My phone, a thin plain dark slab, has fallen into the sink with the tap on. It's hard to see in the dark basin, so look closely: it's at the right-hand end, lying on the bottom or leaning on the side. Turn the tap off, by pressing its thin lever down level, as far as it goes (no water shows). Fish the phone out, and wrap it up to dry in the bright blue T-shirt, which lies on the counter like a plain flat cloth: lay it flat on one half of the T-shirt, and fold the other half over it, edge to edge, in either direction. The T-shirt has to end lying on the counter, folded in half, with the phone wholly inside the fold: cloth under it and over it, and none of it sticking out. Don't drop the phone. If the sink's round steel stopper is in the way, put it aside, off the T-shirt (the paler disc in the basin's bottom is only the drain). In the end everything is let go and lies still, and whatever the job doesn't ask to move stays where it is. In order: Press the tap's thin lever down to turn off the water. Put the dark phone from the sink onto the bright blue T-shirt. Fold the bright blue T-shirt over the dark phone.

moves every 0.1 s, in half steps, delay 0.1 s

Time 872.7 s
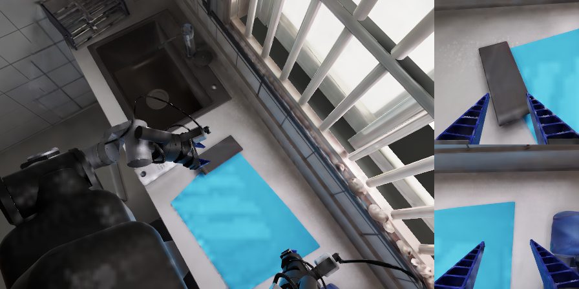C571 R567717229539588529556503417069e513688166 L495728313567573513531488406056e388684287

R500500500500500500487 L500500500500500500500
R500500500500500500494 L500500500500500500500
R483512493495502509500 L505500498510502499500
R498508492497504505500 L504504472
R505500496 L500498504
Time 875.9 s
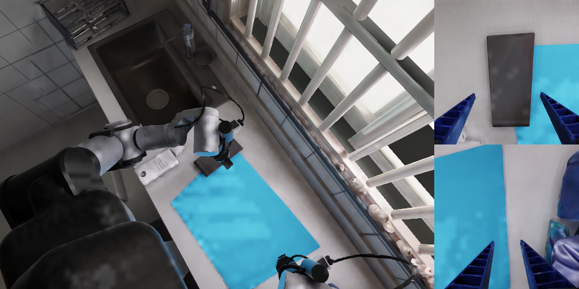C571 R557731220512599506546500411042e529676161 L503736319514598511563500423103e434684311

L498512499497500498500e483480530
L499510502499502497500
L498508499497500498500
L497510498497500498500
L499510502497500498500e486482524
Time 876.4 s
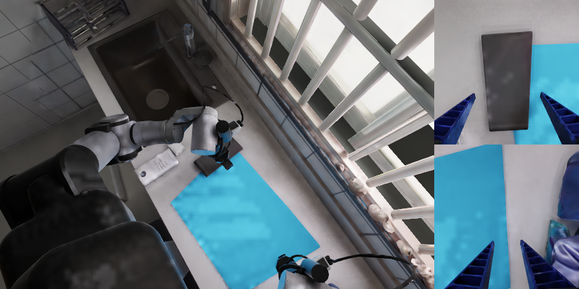C571 R557731220512599506546500411042e529676161 L504738319517598508563496422103e432682314

L497510501e487476532
L497508505
L501510498
L500510500
L498512499e494486515
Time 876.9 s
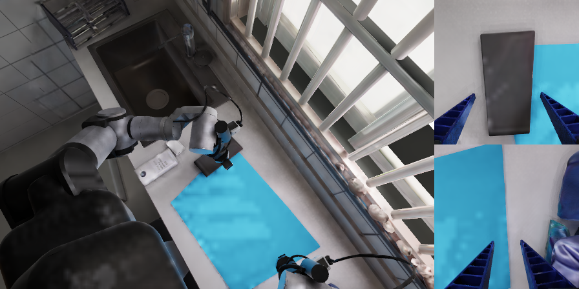C571 R557731220512599506546500411042e529676161 L504740319518598507563494423103e430679318

L498512499e492484518
L498508503
L500508500
L500508500
L498508499
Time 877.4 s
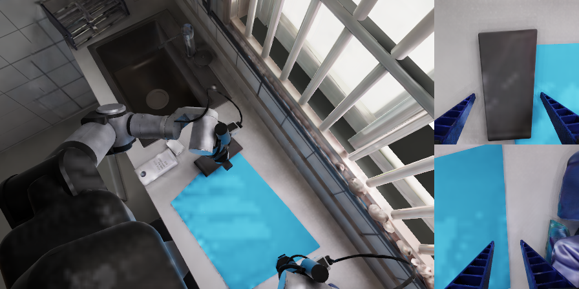C571 R557731220512599506546500411042e529676161 L504743319518598507563494422103e430678320

L498510499e494490510
L498510499e495488513
L500500500
L500500500
hold
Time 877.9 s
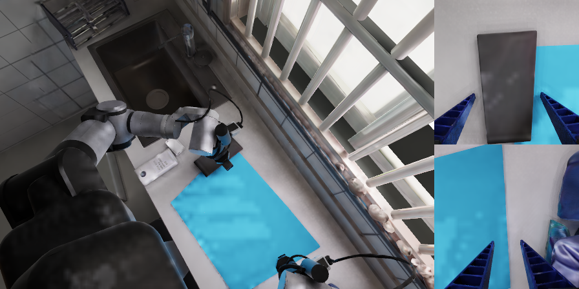C571 R557731220512599506546500411042e529676161 L504743319518598507563494422103e430676321

hold
hold
hold
L500500500501500498460
L500500500501500498460
L497502501500500500463
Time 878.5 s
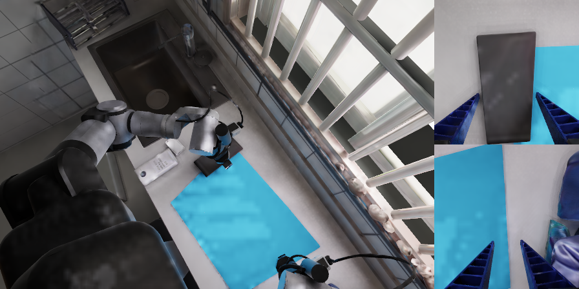C571 R557731220512599506546500411042e529676161 L505743319519598507563494422083e430676321

L497502501500500500476
L497502501500500500476
L497502501500500500476
hold
hold
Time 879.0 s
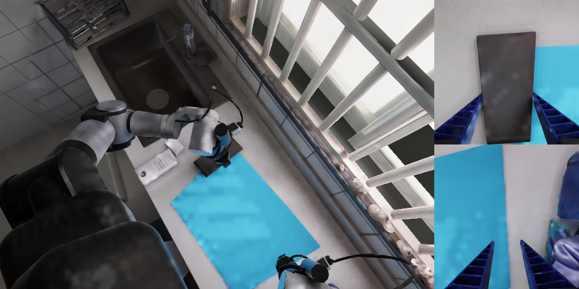C571 R557731220512599506546500411042e529676161 L505743319519598507563494422076e430676321

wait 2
L501476498
L502452497
L513448461
L518456428502502497490
L518480400e540498495
L518496395501506498490e545498493
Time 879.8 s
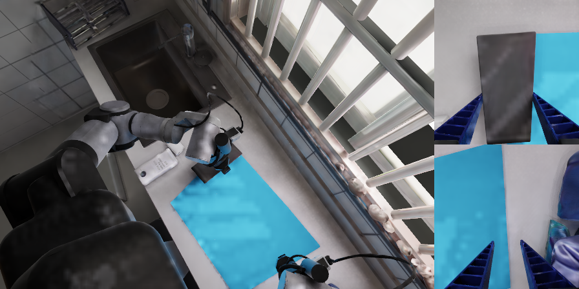C571 R557731220512599506546500411042e529676161 L504736309517598508564495423076e433676321

L513504397502508501490
L514504395
L510502421
L509500443e537486500
L509496475e527478513
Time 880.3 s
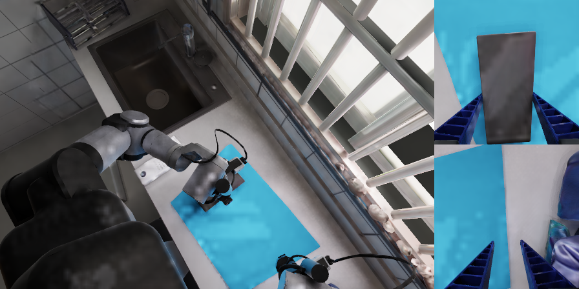C571 R557731220512599506546500411042e529676161 L505738286516598508562496422076e442679315

L510494494
L508494498
L506494497
L506494497
L508496498
L505496498
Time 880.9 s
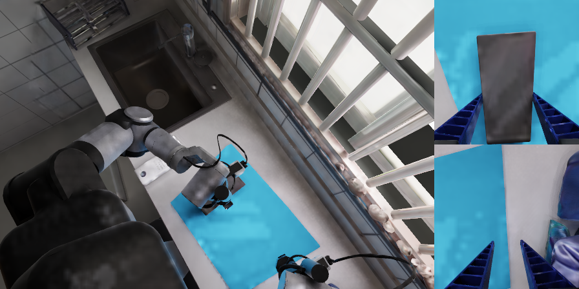C571 R557731220512599506546500411042e529676161 L506737284516598508561496421076e445677317

L503498499
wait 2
L503514499
L503528502
L497532501e504490509
L496528500e506486513
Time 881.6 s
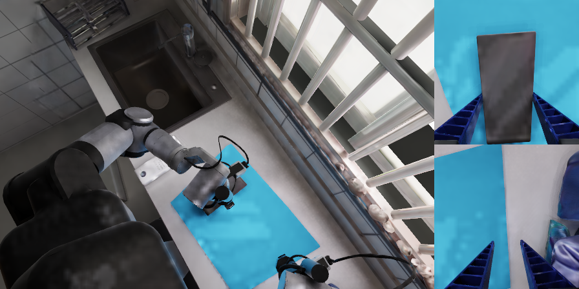C571 R557731220512599506546500411042e529676161 L507740284517598508561495421076e445677317

L497514505502502501518
L498506503501500503518
L497504505501500503514
L493506505
L493504505
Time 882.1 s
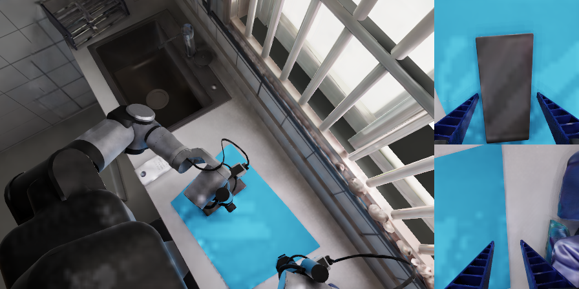C571 R557731220512599506546500411042e529676161 L508742284517598507561495421092e446675318

L494504503
L495504502
L495504502
L497502501
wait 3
L497478501
L497454501
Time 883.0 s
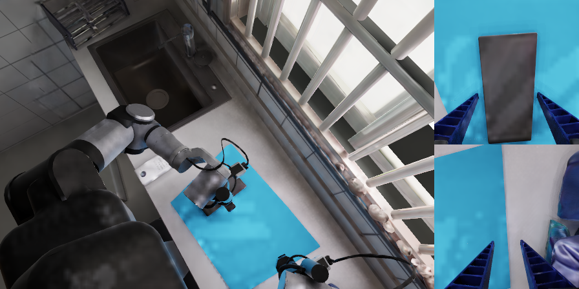C571 R557731220512599506546500411042e529676161 L506742284516598508561497421093e446674319

Re520478489 L502412513502500497500
Re525470484 L501384523501500494500e519436548
R505500496 L488404562507498488500e478424568
L473436600512498484500
Re524468486 L457464612511496485500
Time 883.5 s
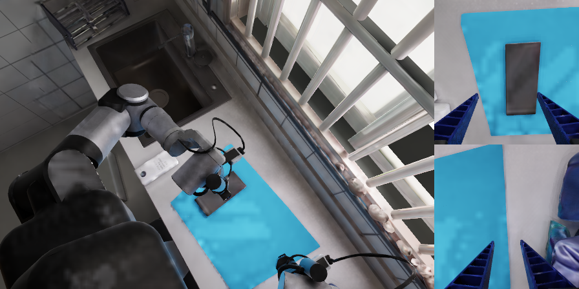C571 R557731220512599507547500411042e532673159 L502723295518598512562498422093e443662328

Re530458483 L454476614512496486500
R501512498 L452480613511496488506e385416536
R497526501 L454478614511496488506e386406523
R497538498e512482491 L452478618512496486506
R497544498e513478489 L453480616512496486500
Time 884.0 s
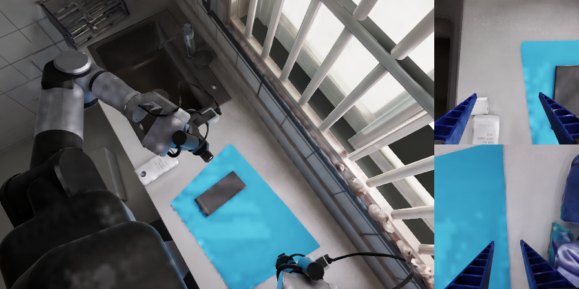C571 R557734220513599507547500412042e534670157 L489717325528593523565499424099e415642338

R498534495 L456484606510496490500
R498524495 L461484597510496490500
R498518495 L471488571508498493500
R496520495 L480492548505498496500
R498512496e514482496 L494494522
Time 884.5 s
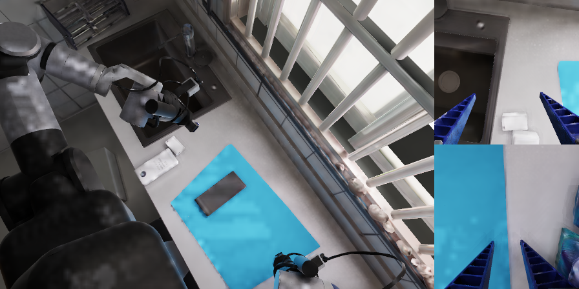C571 R557741220513599507547500412042e534670157 L478714349534589531567500426101e400618336

R498506496e515480494 L501496507
R502500497 L508496498
L508496498
L508496498
R500502496 L508496498
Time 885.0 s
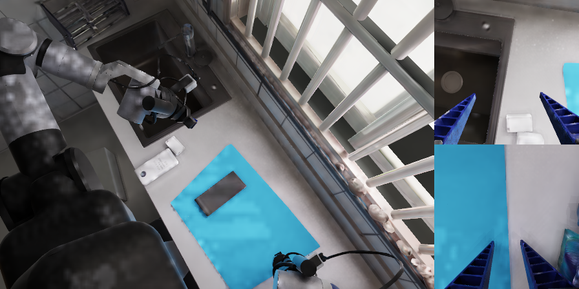C571 R557742220512599506547500412042e535669156 L477714351534588532568500426101e400614335

L506496497
L505496498
L503498499
hold
hold
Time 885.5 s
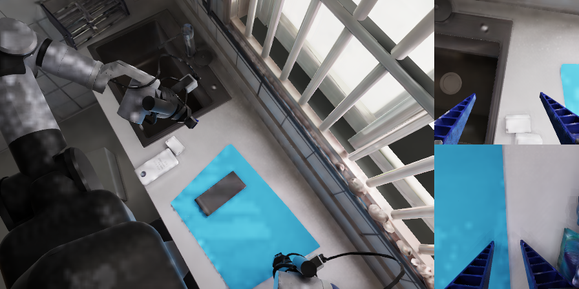C571 R557742220512599506546500411042e535668156 L478713351535588532567500426101e400614335

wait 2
R500500500500498500460
R500502500500498500460
R500502500500500500474
R501502498498500499492
R500502500498500499492
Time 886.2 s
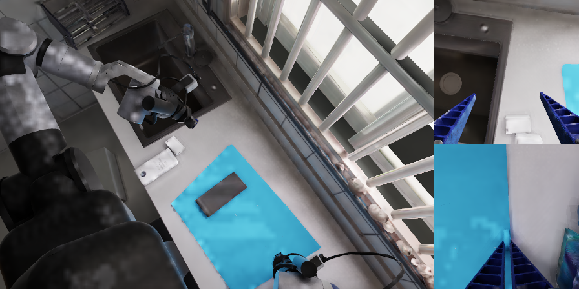C571 R557742220512599507547500412009e535667156 L478713351535588532567500426101e400614335

R500500500500500500492
hold
R500504500
R500506500
R500508500
R500500500
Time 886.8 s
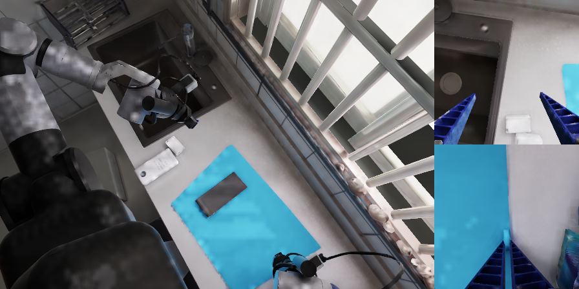C571 R557743220512599507547500412009e535668156 L478713351535588532567500426101e400614335

R500500500
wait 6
R497478505
R495456509500496500492
R492418523503492499492
R485392531503490502492
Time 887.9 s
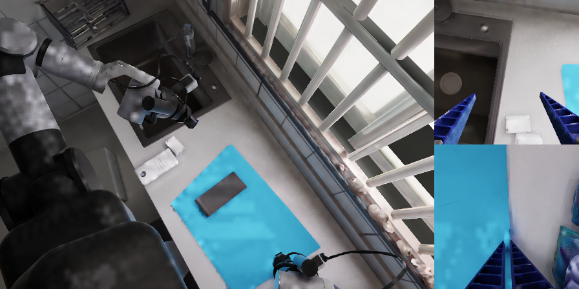C571 R557739220512599506547500412009e536667156 L478713351535588532567500426101e400614335

R479382545506490501492e546444528
R473384551504492500492e547440538
R464392560504490500492
R455402571506490501492
R445416581508490502492
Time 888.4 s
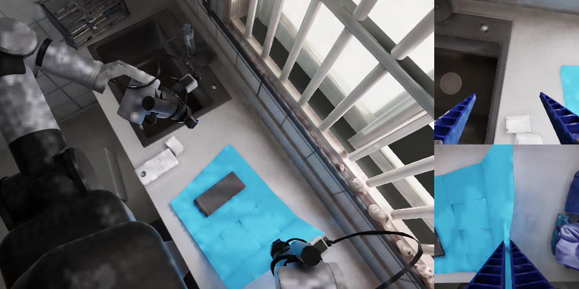C571 R550711231509599510553504415009e546655166 L478713351535588532567500426101e400614335

R439424587509490505492e524452583
R433442591509490505492e516454585
R430456596509490505492
R421474598509490508492
R420488600509492508492
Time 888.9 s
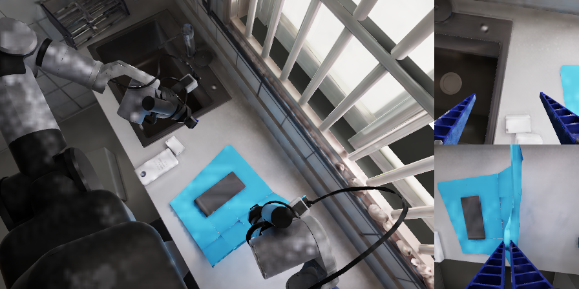C571 R531693257503598519559514421009e550647190 L478713351535588532567500426101e400614335

R422508601509492508492e483482575
R423522599511492509492e480482567
R430542591509492508492
R429554589511492509492
R435570578512494511492
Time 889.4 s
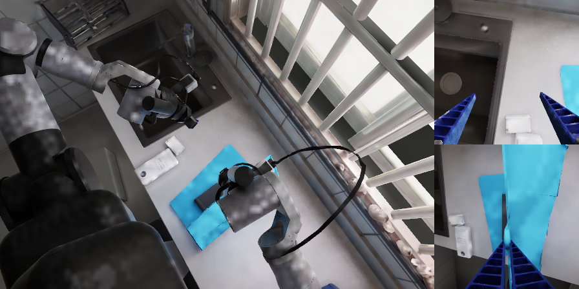C571 R511698283494595529563526427009e543648209 L478713351535588532567500426101e400614335

R441584572511494513492
R450598559509494512492
R457602551511494513492
R471594534509496512492
R481582521506498510492
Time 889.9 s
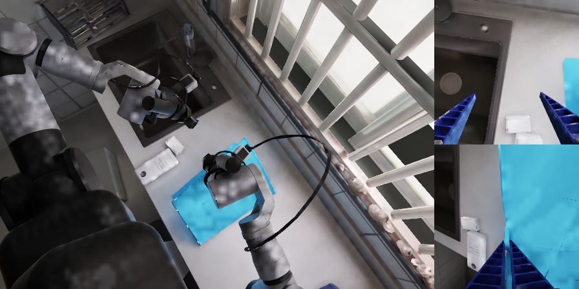C571 R499718300482591539565540435009e534659214 L478713351535588532567500426101e400614335

R488574514507496508492
R487568511507496508492
R491558508505498507492e490514497
R492546507503498506492e494506499
R495524502501498503523
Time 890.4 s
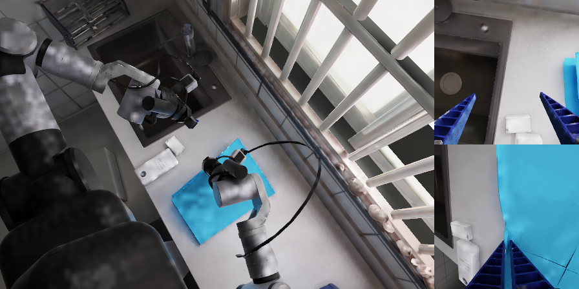C571 R495737304474586544563550440009e529668213 L478713351535588532567500426101e400614335

R496510500500500500523
R496502500500500500516
hold
hold
hold
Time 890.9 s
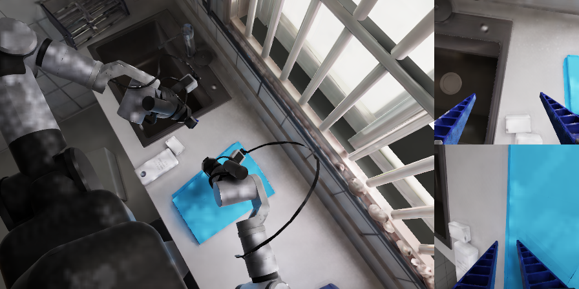C571 R495739305473585545563551441030e529668213 L478713351535588532567500426101e400614335

hold
hold
hold
hold
hold
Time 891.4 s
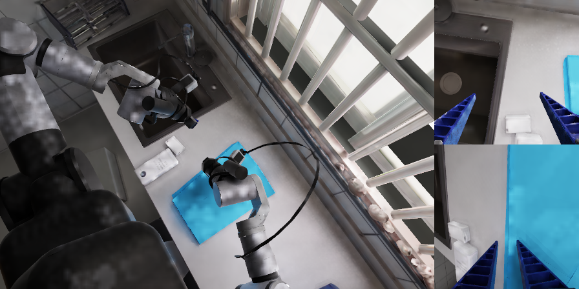C571 R495739305473585544563551441030e529667212 L478713351535588532567500426101e400614335

hold
R505476491
R509452484
R530418471502502497511
R544396456499504493511
R570418436494506485506
R587446423491510479500
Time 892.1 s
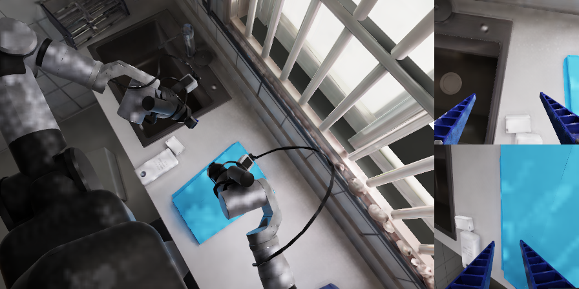C571 R502724295478588542563546437041e538662205 L478713351535588532567500426101e400614335

R597466415490512478500
R596470416490512478500
R599474414488514477500e524480442
R599472414489512475500e518482444
R596476412488514477500
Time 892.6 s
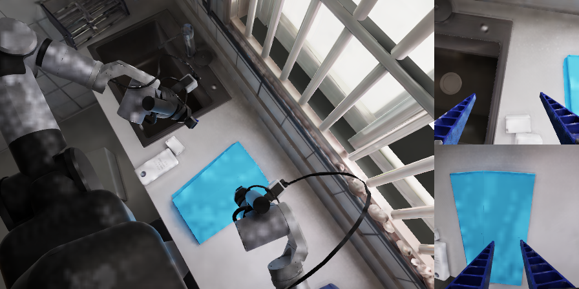C571 R528717271502595531561524425041e547653190 L478713351535588532567500426101e400614335

R598476413486514476500
R591476421487512479500
R586476429490510481500
R564482449494508485500
R540488465496506491500
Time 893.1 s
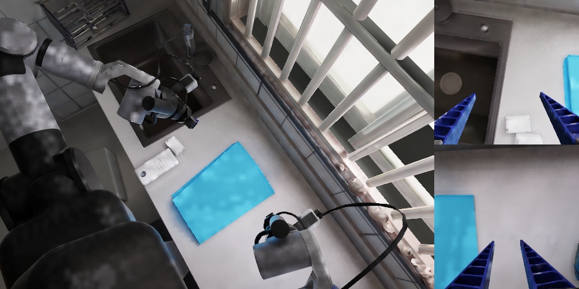C571 R552712249523596518555503416041e551646177 L478713351535588532567500426101e400614335

R517492487
R507494499
R502496505
R500496504
R500496504
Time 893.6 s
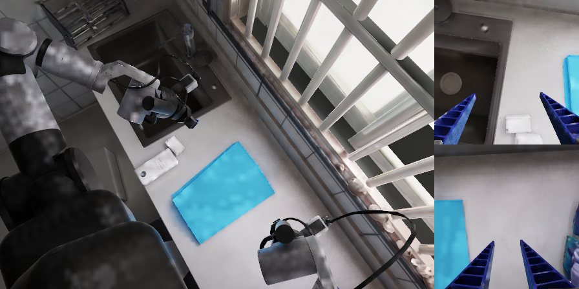C571 R555711246526595516553500415041e551644174 L478713351535588532567500426101e400614335

R500496504
R501496503
R501498503
hold
hold
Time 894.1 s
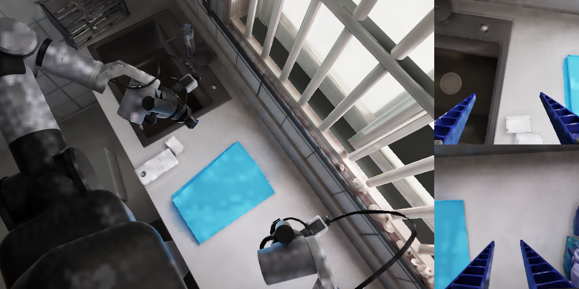C571 R555711246526595516553500415041e551644174 L478713351535588532567500426101e400614335

hold
hold
hold
hold
hold
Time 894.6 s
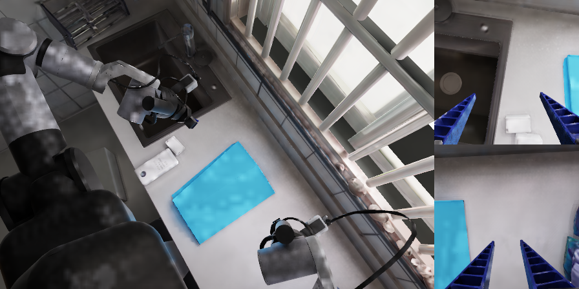C571 R555711246526595516553500415041e551644174 L478713351535588532567500426101e400614335

done
